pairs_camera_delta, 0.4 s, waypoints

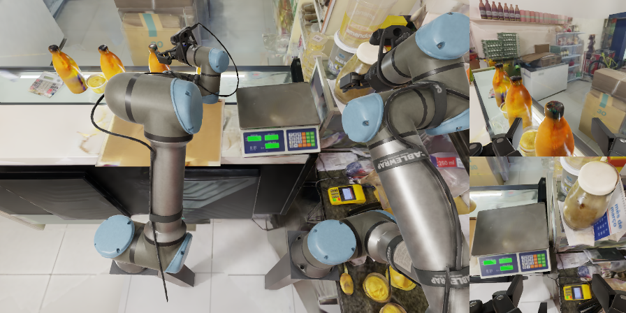R 353 -189 730, 3 1 100, 100 2 -3, 88. L -289 -443 1054, -78 -38 50, 60 -69 40, 88. Camera 956, 1 -51 -86

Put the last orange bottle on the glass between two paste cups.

L: position x=+4 y=-2 z=-10 rotation rx=-0.1 ry=+0.0 rz=+0.0
